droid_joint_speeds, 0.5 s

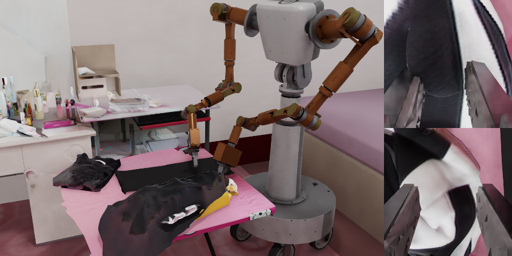R joints 116 -108 -72 -69 27 60 17, 537 -91 87, 30 56 -77, -36 -68 -64, 25. L joints 42 110 -1 -50 -6 75 -27, 466 9 41, 50 11 -86, -83 -21 -52, 16. Base. Camera 1572 1393 929, -53 -78 -34, -83 56 0

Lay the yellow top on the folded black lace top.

[0.00, 0.00, 0.00, 0.00, 0.00, 0.00, 0.00, 0.71, 0.00, -0.01, 0.00, -0.01, 0.00, -0.01, 0.02, 1.00, 0.000, 0.000, 0.000]
